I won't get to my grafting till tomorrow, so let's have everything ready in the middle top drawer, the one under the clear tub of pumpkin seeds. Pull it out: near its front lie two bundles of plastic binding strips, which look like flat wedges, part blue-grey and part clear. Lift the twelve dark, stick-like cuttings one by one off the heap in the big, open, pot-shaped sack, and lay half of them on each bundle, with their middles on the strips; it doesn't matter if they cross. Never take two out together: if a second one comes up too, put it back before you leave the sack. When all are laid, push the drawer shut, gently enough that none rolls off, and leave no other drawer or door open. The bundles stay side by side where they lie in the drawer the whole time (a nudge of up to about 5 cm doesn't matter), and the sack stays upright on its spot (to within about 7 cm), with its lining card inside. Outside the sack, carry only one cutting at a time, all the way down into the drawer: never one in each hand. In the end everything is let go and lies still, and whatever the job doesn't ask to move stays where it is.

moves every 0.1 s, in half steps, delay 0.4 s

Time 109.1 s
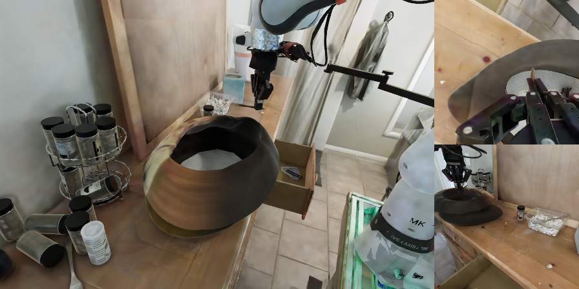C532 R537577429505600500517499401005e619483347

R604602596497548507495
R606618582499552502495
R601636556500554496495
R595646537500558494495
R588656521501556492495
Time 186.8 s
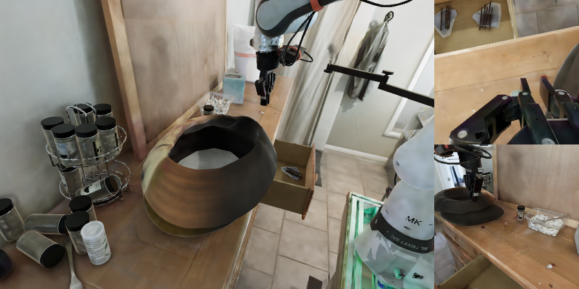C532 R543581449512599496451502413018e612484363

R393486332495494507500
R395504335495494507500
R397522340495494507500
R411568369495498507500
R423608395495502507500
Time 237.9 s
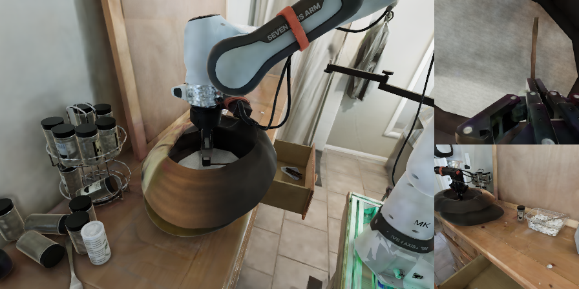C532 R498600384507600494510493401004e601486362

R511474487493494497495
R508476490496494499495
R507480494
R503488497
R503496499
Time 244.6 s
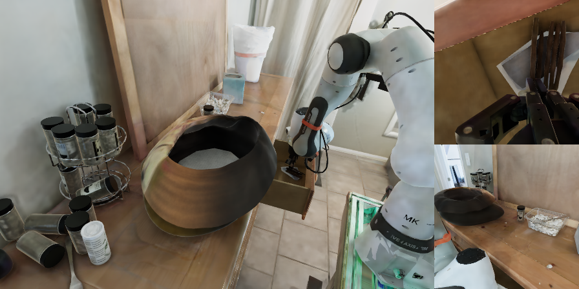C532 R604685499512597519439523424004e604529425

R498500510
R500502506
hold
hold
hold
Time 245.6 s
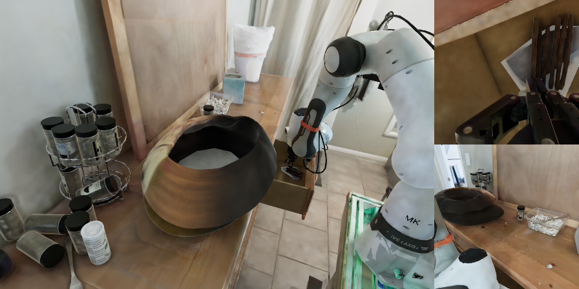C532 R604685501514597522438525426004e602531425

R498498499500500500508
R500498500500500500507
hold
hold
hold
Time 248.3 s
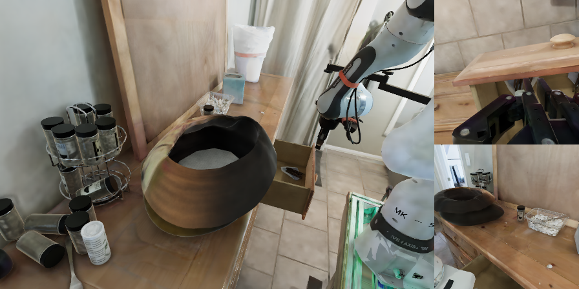C532 R623643480501599511453510412012e627495397

R480636497494494538500
R475608514498496532500
R477582521501496526500
R479548520502498518500
R482522519504498512500
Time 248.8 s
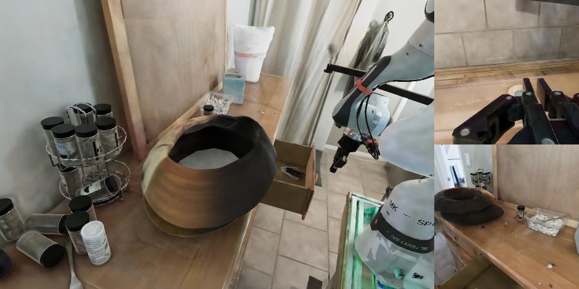C532 R633661461482598497465490407012e642500400

R483506515505498508500
R485498511504496506500
R486498508504496506500
R487498506504496506500
R490500505502498505500
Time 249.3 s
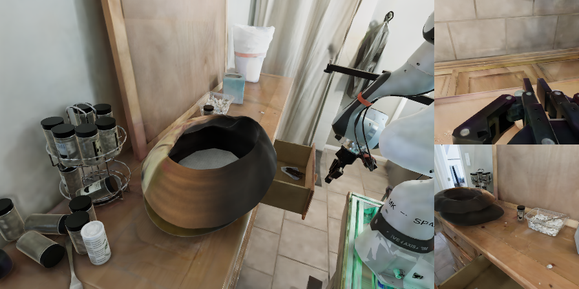C532 R632673461472596494466485407012e653511408

R495502502
hold
hold
hold
hold
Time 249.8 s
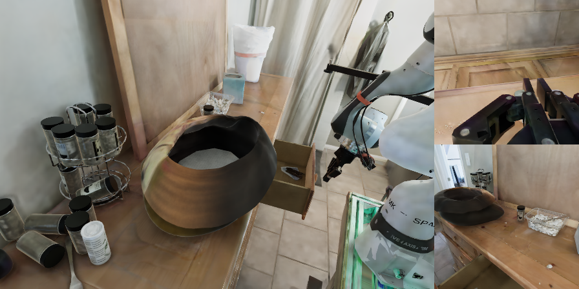C532 R630673463470595496467486407012e653512408

hold
hold
hold
hold
R489498502
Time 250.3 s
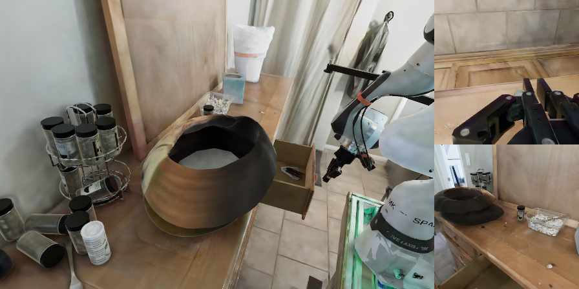C532 R630673463469595496467485407012e654512409

R478498507
R469500509501500503500
R463500512
R458502514500502504500
R455504517500502504500
R444506523501504509500
R430506526502504511500
R412506533502504516500
R403506535504504519500
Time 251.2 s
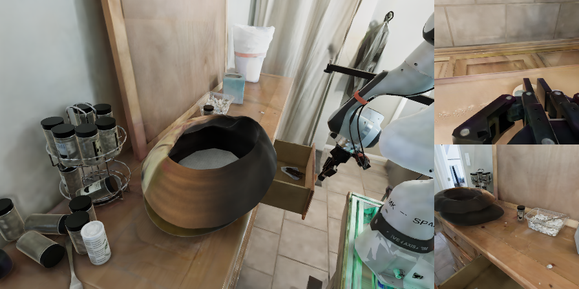C532 R624673464467594496469485406012e654513409

R400506536504504519500
R402506537503504520500
R402508537503504520500
R402508537503504520500
R402508537503504520500
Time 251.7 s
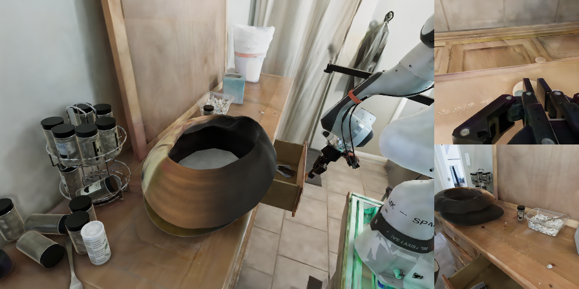C532 R613673468460592498468484407012e655516412

R402508537505504521500
R402508537505504521500
R402508537505504521500
R404508538505504519500
R404508538505504519500
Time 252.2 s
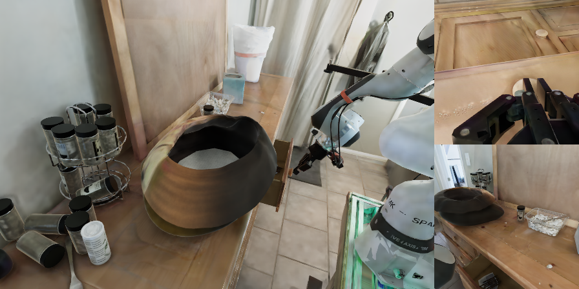C532 R597673474450586500468481407012e657523416

R410508534504504517500
R415508531503504514500
R430508526503502510500
R440508522
R450508517
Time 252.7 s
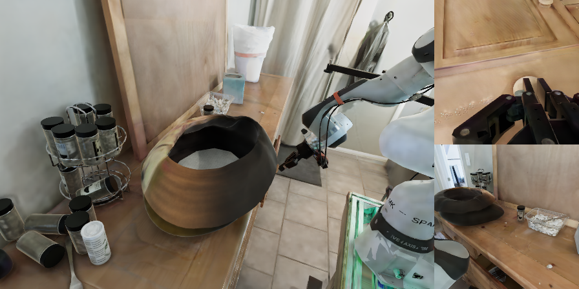C532 R581673479440580503468479408012e658531420

R456508515
R458506514
R459506512
R461506513
R463506512
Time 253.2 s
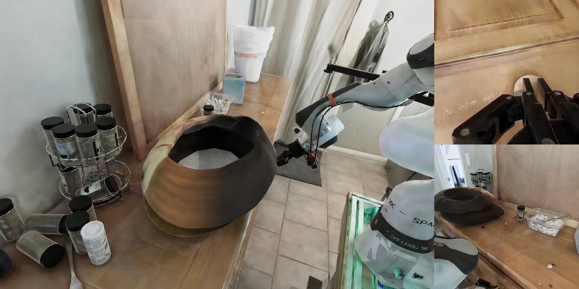C532 R572673483436576504468478408012e658537422

R469506509
R476506506
R481506504
R484506502
R484506502
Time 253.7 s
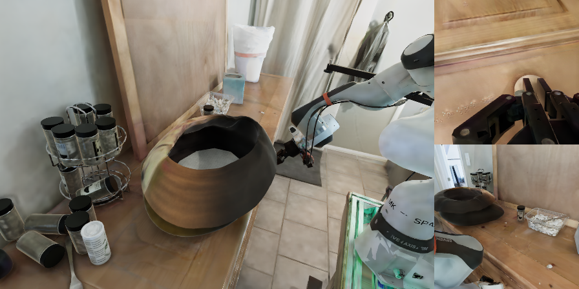C532 R568673485435576504469479407012e656538424

R484506502
R485506501
R487506501
R487504499
R487504499
R487504499
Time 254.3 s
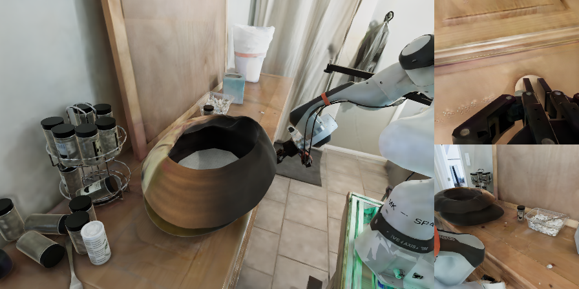C532 R567673485436576505469479407012e655539425

R487504499
R487504499
R487504499
R487504499
R487504499
R487504499
R507504494
R527504487
R549494478499500497508
R574484469499500497508
R588464461499498497527
R593444454499496497521
R588424450499494497539
R582414444498490499529
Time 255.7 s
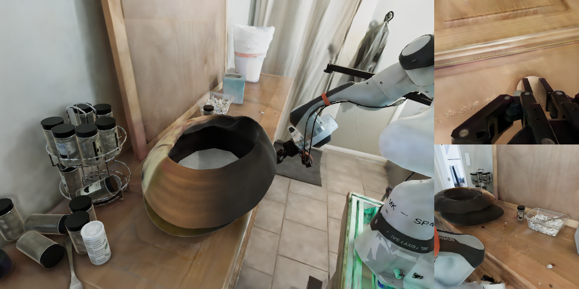C532 R568674485436577505467479408018e656538424

R574414441499490497537
R571418438497490497527
R560434440497490497525
R550450442497490497515
R535468449497490497506
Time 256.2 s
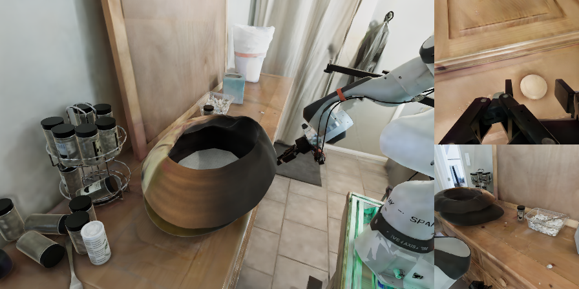C532 R581666485436576508464479409057e663531417

R524480454496490499500
R518488458496490499500
R517490462496490499500
R516490463496492499500
R517490466498492499500
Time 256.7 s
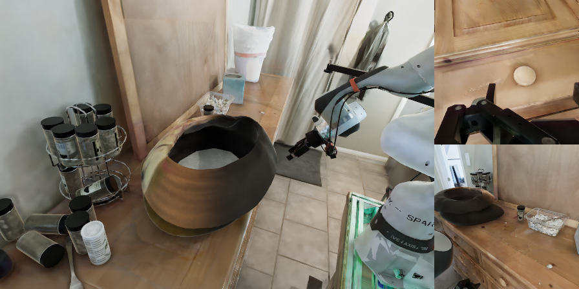C532 R588657482436577508464480409087e665522409

R518492470498494499500
R517492479
R509494488
R501498496
R495500502
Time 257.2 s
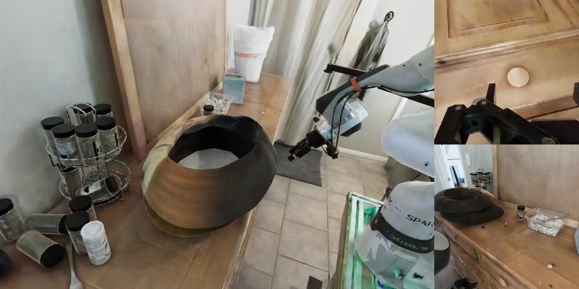C532 R588656479436577506467479408087e665520408

R492500503
R494502504
R496502505
R498504506
R498504506
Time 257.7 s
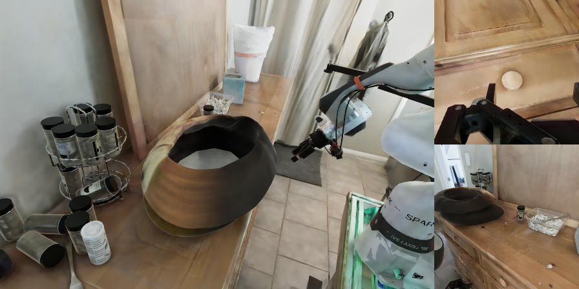C532 R590655476437577504468479408087e665518406

R498504506
R498504506
R498504506
R498504506
R498504506
R498504506
R499504504
R499502504
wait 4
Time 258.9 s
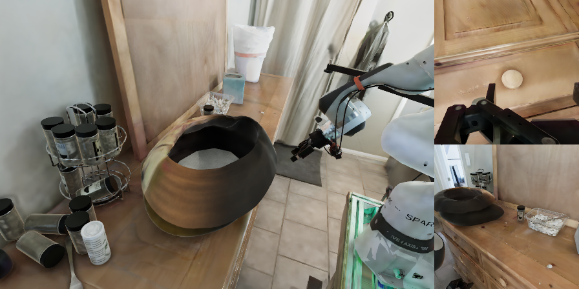C532 R590655476436577504468478408087e665518406

hold
hold
hold
hold
hold
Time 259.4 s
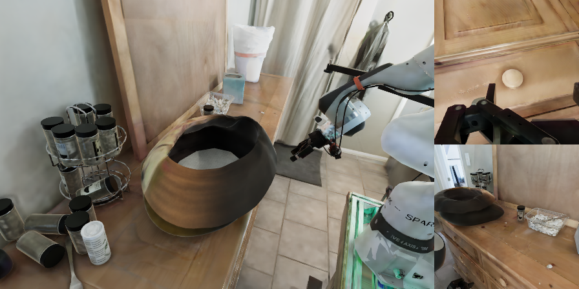C532 R589655477436577504468478408087e665518407

done
